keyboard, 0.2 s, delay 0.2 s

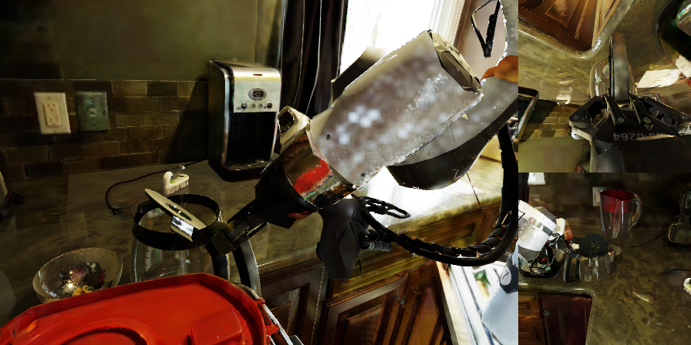R -38 253 375, -58 75 30, -46 0 -89, 30. Camera 391, 2 36 93, 100 -6 0

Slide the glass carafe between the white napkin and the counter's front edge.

> f5 x30
